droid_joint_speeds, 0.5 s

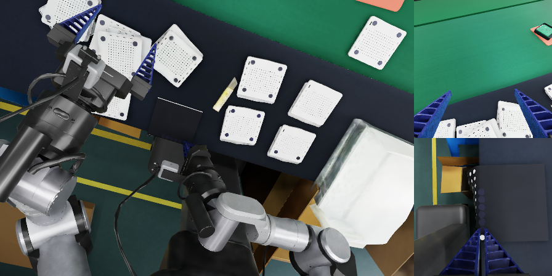R joints -30 -10 74 -105 -21 77 -94, 130 131 14, 1 43 -90, 100 -1 1, 10. L joints -2 29 22 -126 48 74 103, 432 313 229, 76 -24 -60, -29 -96 0, 103. Camera 543 210 751, -45 -16 -88, 33 -95 1

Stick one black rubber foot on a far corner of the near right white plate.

[-0.15, -0.26, -0.09, -0.38, -0.22, 0.15, 0.08, 1.00, 0.00, 0.00, 0.00, 0.00, 0.00, 0.00, 0.00, 0.00]
